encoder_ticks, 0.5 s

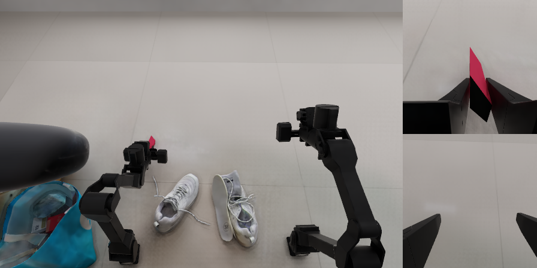R joints -1 71 74 -43 -1 -1, 358 -313 285, 77 0 -64, 0 -100 0, 86. L joints -6 104 35 39 0 0, 433 265 43, 86 -9 -50, -10 -99 0, 15. Camera -87 34 954, 54 -1 -84, -4 -100 -2
2041,2851,2889,1557,2041,2040,86,1980,3235,2447,2493,2047,2051,15

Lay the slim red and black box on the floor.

2041,2851,2889,1557,2041,2040,86,1982,3261,2419,2539,2049,2051,9
